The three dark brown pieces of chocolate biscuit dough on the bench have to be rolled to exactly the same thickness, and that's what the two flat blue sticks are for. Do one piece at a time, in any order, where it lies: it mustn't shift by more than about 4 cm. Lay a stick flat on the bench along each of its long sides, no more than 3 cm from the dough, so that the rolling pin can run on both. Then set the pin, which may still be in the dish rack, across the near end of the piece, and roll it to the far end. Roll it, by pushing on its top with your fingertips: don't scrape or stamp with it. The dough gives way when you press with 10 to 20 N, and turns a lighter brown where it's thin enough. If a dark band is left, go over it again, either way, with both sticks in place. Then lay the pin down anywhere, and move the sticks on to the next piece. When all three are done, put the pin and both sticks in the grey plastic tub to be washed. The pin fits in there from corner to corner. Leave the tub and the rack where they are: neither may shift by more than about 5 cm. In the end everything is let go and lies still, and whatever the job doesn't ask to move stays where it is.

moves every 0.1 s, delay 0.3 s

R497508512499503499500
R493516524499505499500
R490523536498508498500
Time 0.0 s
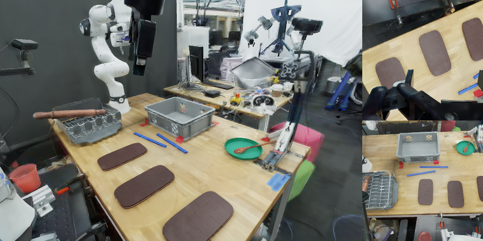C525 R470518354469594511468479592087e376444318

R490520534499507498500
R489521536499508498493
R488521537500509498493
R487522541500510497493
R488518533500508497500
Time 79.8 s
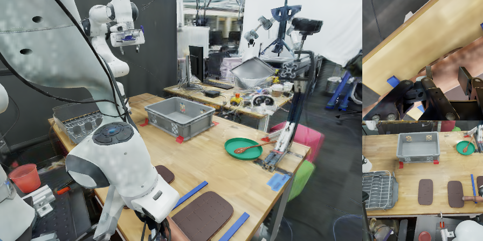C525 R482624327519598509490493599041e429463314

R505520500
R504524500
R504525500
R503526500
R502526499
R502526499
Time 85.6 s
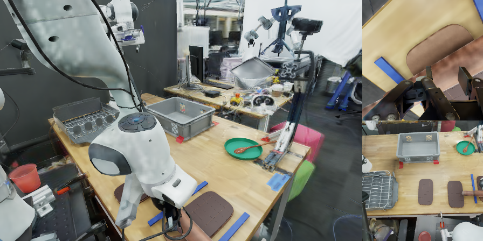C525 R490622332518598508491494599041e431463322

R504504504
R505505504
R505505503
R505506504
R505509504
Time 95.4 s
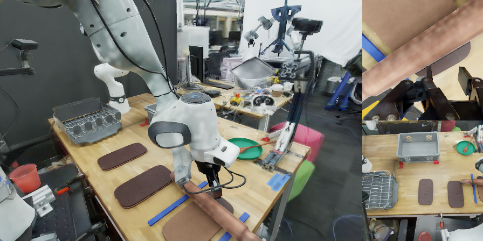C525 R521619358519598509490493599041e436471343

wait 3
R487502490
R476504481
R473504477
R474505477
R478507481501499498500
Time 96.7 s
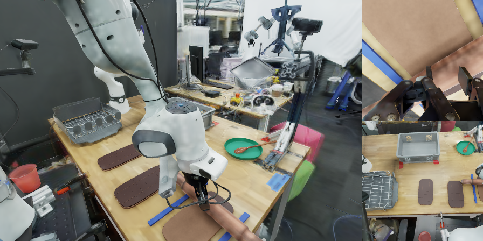C525 R510623350518598508491494599041e435469338

R505507502
R505509502
R505510501
R505512501
R505514500
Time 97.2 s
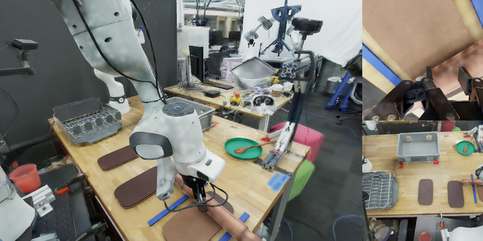C525 R510623350518598508490493599041e436469336

R506516500
R506518501
R513517506
R518519511
R524518515
R529517519
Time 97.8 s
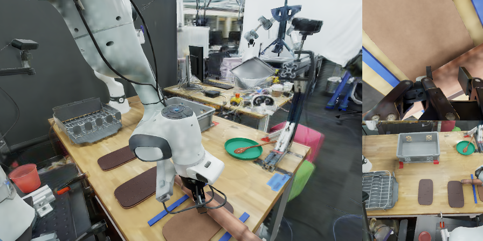C525 R509624350518598508490493599042e437470336

R528518519
R525519517
R520519513
R517520510
R515520509
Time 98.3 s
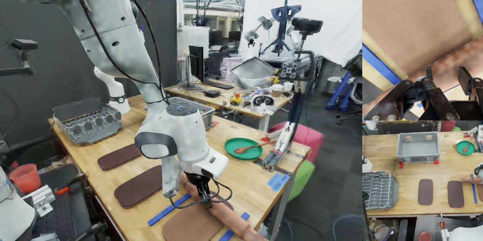C525 R515623354521597509488493599042e437471338

R515520508
R515520509
R516520510
R519519512
R522518514
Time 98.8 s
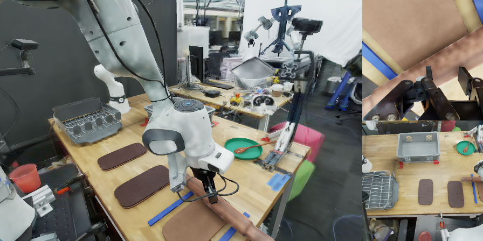C525 R519623357521597509488493599041e438473341

R524517516
R526517518
R527517519
R526518518
R522517515
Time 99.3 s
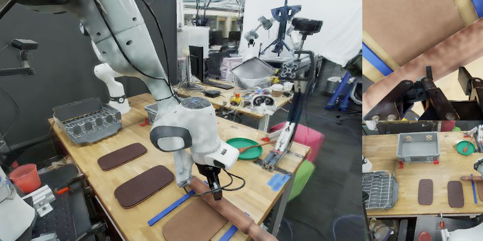C525 R523623361520598509489493599041e439474344

R518516511
R513509507
R510502504
R508494502
R508487502
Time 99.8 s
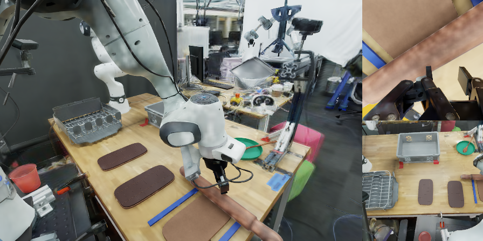C525 R529622366520597509489493599041e439477347

R507488502
R506491502
R504496501
R503500501
R503502500
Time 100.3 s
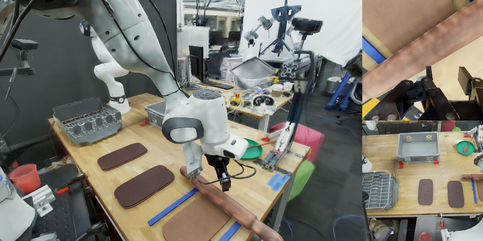C525 R530618366520598509490493599041e438476348

R503502501
R503502501
R503502501
R503502501
R503502500
R502503500
R502503500
R501503500
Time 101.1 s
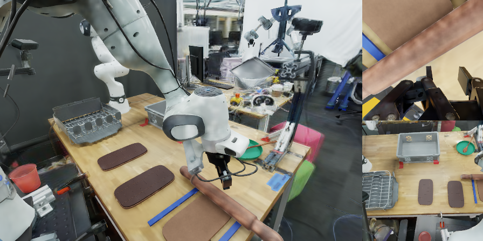C525 R530618366520598509490493599041e438475348

R501503500
hold
hold
hold
hold
hold
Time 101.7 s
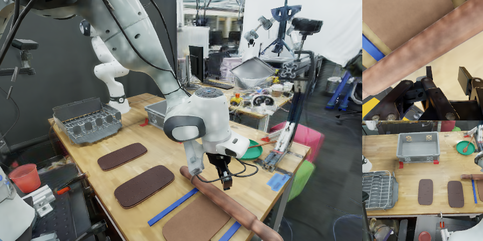C525 R531619367520598509490493599041e438476348

R492499493
R484500486
R480503483
R478506483
R481505489
R485504496
R489502499501497499500
R492501501501497499500
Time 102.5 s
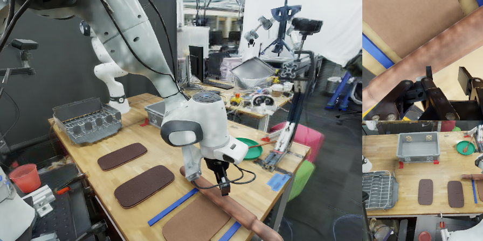C525 R528622362519598508492494599041e439476347

R493502501
R494503500
R494504500
R495505500
R494507500
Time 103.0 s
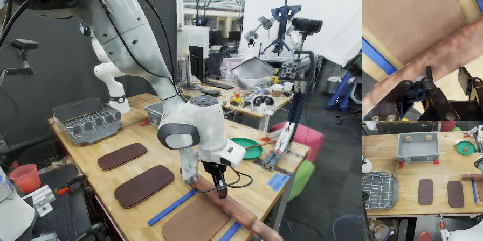C525 R526623361519598508491494599041e439476346

R494509499
R494512499
R493516499
R495518500
R497520502
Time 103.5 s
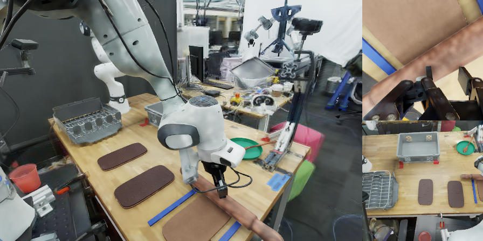C525 R527623362520598508491493599041e439476346

R499520503
R501520505
R502518506
R501516506
R499509504
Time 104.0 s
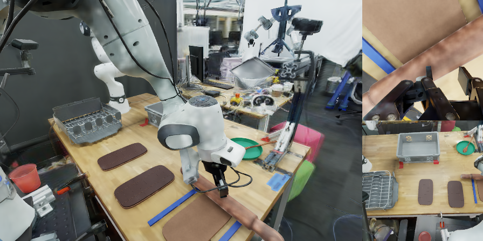C525 R528622363521597509491493599041e440476346

R497503502
R495495501
R495487501
R495487501
R495488501
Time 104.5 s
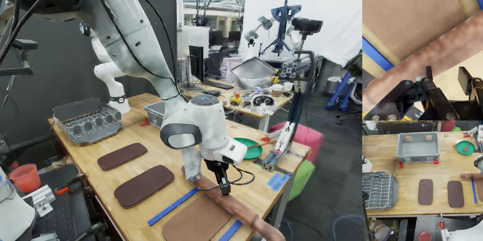C525 R529622364521597509490493599041e440477346

R494489501
R494491501
R493492500
R493492501
R494492500
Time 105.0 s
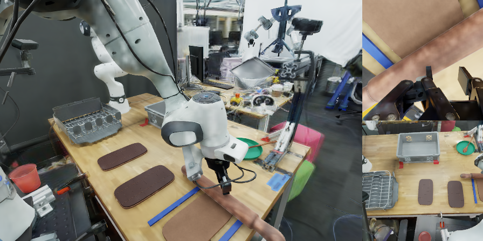C525 R530621364521597509490493599041e439476347

R494494500
R494496499
R494499499
R496501499
R498501499
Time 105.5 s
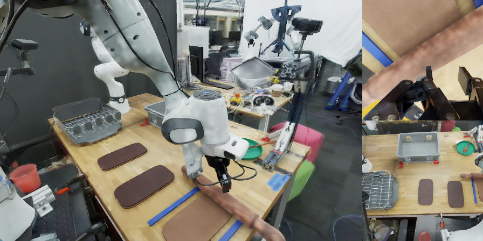C525 R529619364520598509489493599041e438475347

R501501500
R502501500
R503500500
R503500501
R503500501
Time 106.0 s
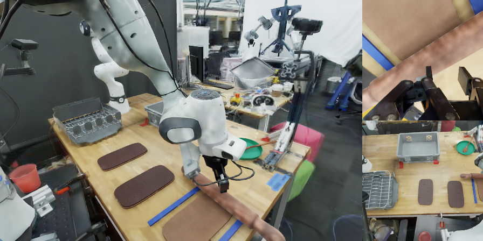C525 R527619364519598509489493599041e438474346

R503500501
R503500501
R503500501
R502501501
R502501501
hold
R501501500500507502500
R501502499500515504500
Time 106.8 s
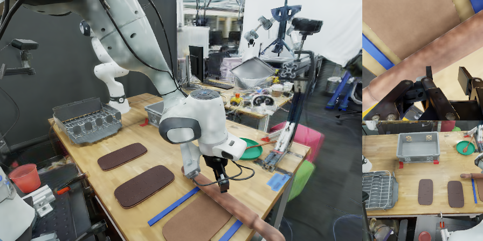C525 R528619364520598509489493599041e438474347

R501502498500521506507
R500503500500525507507
R501505500500526507510
R501507499500527507500
R501509498500527507506
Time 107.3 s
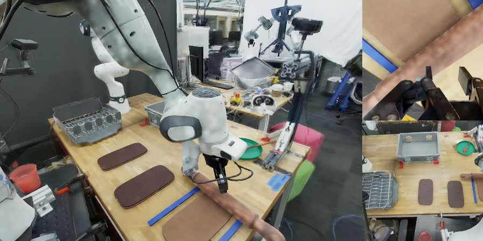C525 R528618363518598507502493600045e437474349

R502511497500527508500
R502512496500527508506
R503512496500527508500
R503512496499527507507
R503512496499527507500
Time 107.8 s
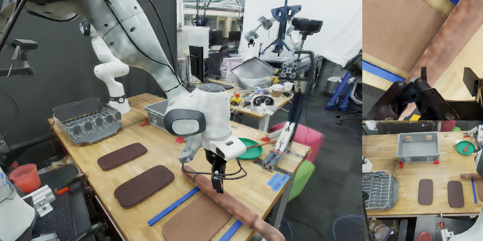C525 R527618363512599503533493594055e435475355

R503513496499526508507
R502514496499526508500
R503520495499523507505
R503525495498520506500
R502532496498513505500
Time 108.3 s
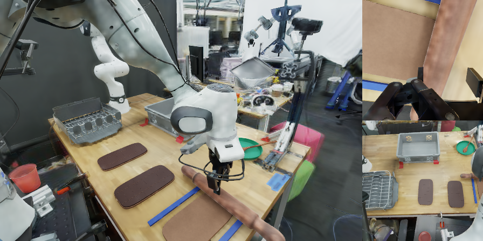C525 R527619363505600502564496577065e436478358

R502536496498508503500
R502530496498505503500
R502527497498504502500
R503524498499504501500
R503519499499504501500
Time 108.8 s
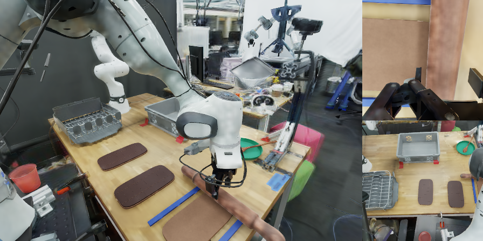C525 R527626362501600501574499567067e438483360

R503515499499503501500
R503512499499503500500
R503510499500503500500
R503509499500503500500
R502509499500503501500
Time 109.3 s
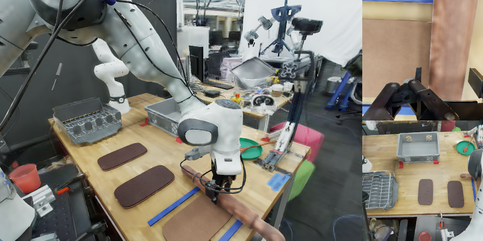C525 R527630362500600500574500567067e440487361

R502508499499503501460
R502506498499502501460
R502504498499501500460
R500501499500500500460
R499499498500500500460
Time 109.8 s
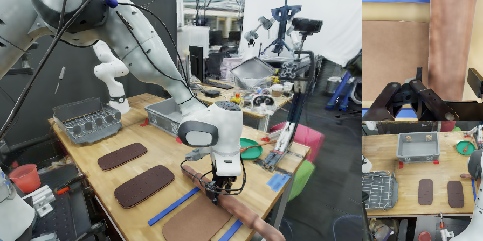C525 R527632362500600500576500565050e440488361

R499499498500500500460
R499499498
R499499498
R499499498
R499499498
R499487498
R499476498
R499476498
R499476498
R497478499
R495480500
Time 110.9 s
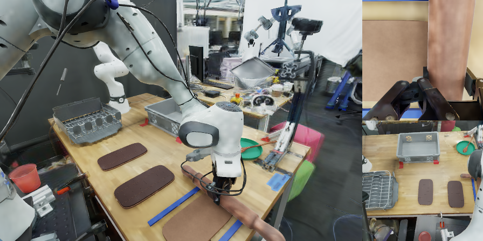C525 R528631362500600500577500564050e440488361

R494483501
R493487500
R493493500
R495499499
R498502499
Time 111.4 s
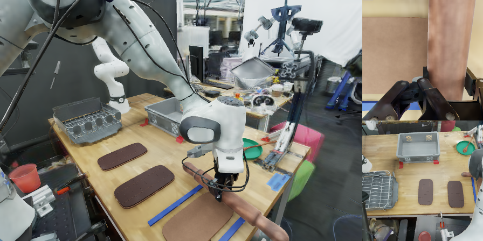C525 R528626362500600501577499564050e439485361

R501504499
R504503499
R505502499
R505502499
R505502500
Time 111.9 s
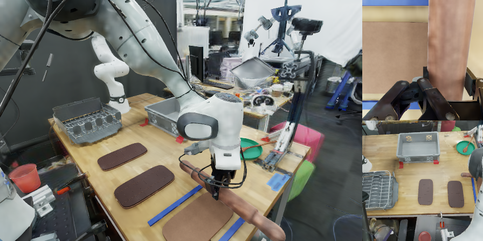C525 R526625362499600500576500565050e438483361

R504502500
R504502501
R504502501
R510501514499499500490
R515500528499498500490
R516501533
R516504540500497501490
R517507542500497501490
